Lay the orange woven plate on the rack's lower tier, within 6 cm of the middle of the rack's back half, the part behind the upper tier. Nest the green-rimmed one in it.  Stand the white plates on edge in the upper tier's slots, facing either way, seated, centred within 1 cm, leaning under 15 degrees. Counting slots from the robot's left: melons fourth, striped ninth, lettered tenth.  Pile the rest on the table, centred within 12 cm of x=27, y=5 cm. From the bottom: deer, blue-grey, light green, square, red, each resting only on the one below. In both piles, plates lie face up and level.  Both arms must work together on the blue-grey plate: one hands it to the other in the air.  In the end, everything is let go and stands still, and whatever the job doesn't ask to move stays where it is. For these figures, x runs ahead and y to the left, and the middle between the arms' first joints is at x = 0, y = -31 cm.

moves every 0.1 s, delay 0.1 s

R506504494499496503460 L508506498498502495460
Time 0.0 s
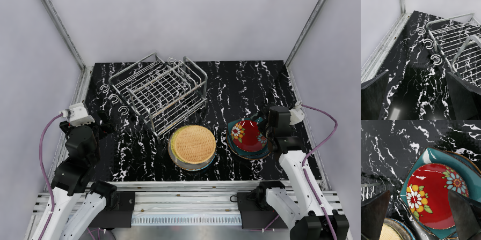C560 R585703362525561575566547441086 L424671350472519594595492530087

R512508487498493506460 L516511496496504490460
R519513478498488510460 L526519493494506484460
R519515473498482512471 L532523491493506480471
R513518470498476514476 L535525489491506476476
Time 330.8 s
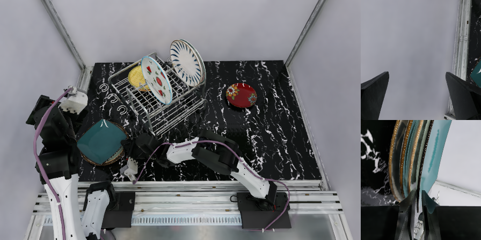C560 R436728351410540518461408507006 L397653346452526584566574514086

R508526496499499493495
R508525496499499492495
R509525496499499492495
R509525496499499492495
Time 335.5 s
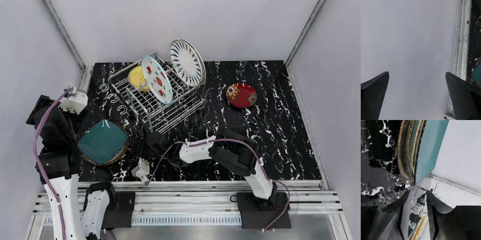C560 R449721348412545517455411504020 L397653346452526584566574514086

R499486501498501502500
R499485501498501502500
R499485501498501502500
R499485501498501502500
R499485501498501502500
R499485501498501502500
R499485501498501502500
R498485501498500502500
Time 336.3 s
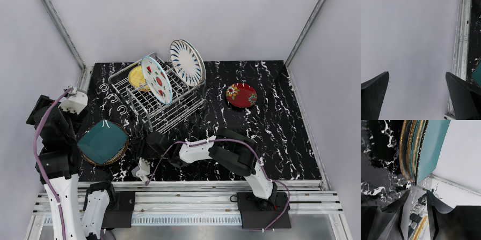C560 R449722348413546517454411505020 L397653346452526584566574514086

R498485501
R498490501
R500498501
hold
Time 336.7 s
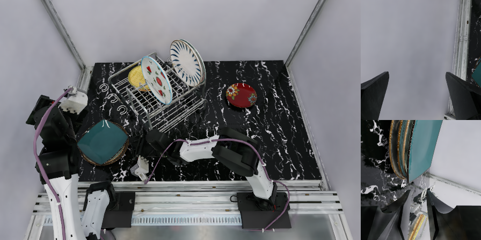C560 R449718349412544517456410506020 L397653346452526584566574514086

hold
hold
hold
R514496500499504500500
R529493499499508499500
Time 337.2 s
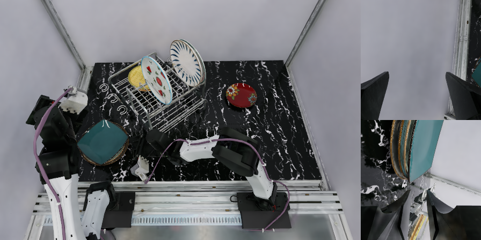C560 R449718349412544516456410506020 L397653346452526584566574514086

R529493499499508499500
R538494501499510498500
R541498504499511498500
R550507504498513495500
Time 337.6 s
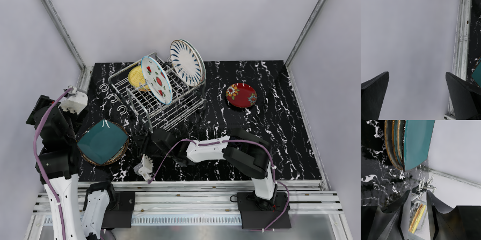C560 R456712348412543520458409509020 L397653346452526584566574514086

R553506506498514495500
R553504508498515496500
R554505509498515496500
R543510508498512496500
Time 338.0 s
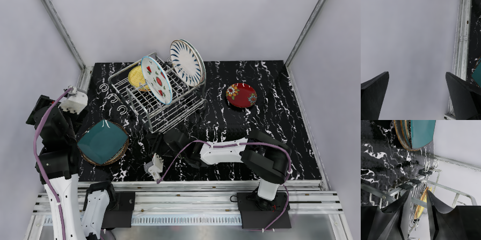C560 R471708349415544530459410516020 L397653346452526584566574514086

R543514509498512495500
R544516510498512495500
R552519511497513494500
R542516510498511494500
